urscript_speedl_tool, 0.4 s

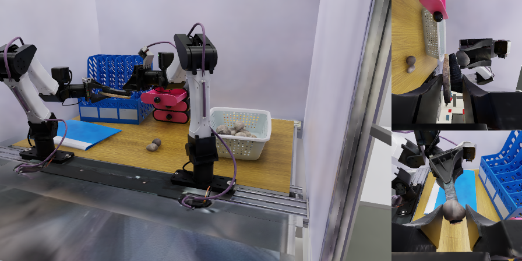R -274 257 1163, -95 2 31, 31 7 95, 38. L -365 287 1176, 96 3 28, 2 -100 1, 33. Camera 493, 0 36 93, 100 0 0

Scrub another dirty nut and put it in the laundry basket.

speedl(in_tool([0.030, -0.013, 0.088, 0.16, 0.03, -0.07]), a=5) # right
rq_move(255) # right
speedl(in_tool([0.004, 0.002, -0.002, -0.01, 0.02, -0.01]), a=5) # left
rq_move(255) # left
